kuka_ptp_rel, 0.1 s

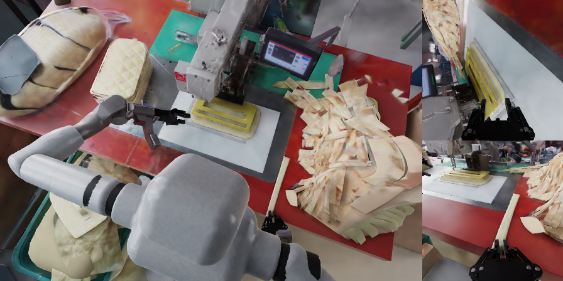R joints -78 64 -17 -123 6 -35 -44, 159 -223 13, 88 31 -36, 33 -94 1, 8. L joints -3 74 28 -100 35 -39 -8, 394 216 55, 39 -75 -53, -33 42 -84, 39. Camera -20 -46 1050, 34 12 -93, 34 -94 0

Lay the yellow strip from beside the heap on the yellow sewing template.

R: PTP_REL {A1 1.22, A2 -0.80, A3 -2.97, A4 -0.76, A5 -1.05, A6 1.20, A7 -3.49}
R: GRIP(16.5)
L: GRIP(40.4)
